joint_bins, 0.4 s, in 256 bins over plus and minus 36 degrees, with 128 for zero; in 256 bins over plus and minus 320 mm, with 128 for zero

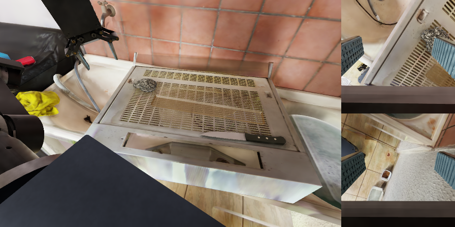R joints 52 -1 -107 101 123 -19, 355 -499 259, 31 -1 -95, 60 -77 20, 84. L joints -48 13 -96 77 -124 100, 390 476 258, 21 1 -98, 81 -56 17, 84. Torso joints 162. Base. Head 32 47. Camera 100 31 528, 58 37 -72, 54 -84 0

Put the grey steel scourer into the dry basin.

128 128 128 128 128 128 255 164 185 181 129 141 49 254 128 128 128 128 128 128
